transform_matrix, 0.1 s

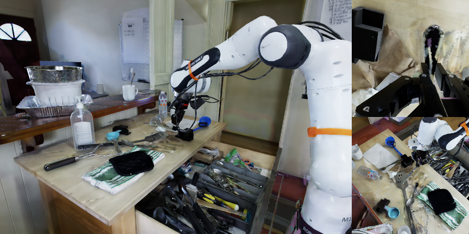R 661 -97 103, 19 7 -98, -33 94 0, 16. Camera 15 626 464, 64 -71 -30, -74 -67 2
matrix: -0.922 -0.334 0.195 0.661 -0.327 0.943 0.069 -0.097 -0.207 0.000 -0.978 0.103; gripper: 0.016

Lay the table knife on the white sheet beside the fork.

matrix: -0.924 -0.331 0.191 0.663 -0.325 0.944 0.065 -0.096 -0.202 -0.002 -0.979 0.105; gripper: 0.000
